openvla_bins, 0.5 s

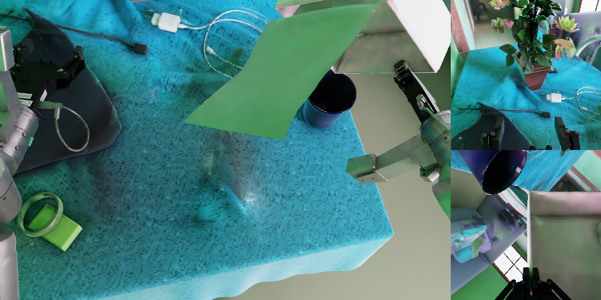R 286 -133 736, -8 -72 69, -66 -48 -58, 3. L -268 -155 706, 11 -77 62, 99 13 0, 70. Camera 852, 5 -39 -92

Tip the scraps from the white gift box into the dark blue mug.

127 146 137 188 155 111 0 128 128 128 128 128 128 255
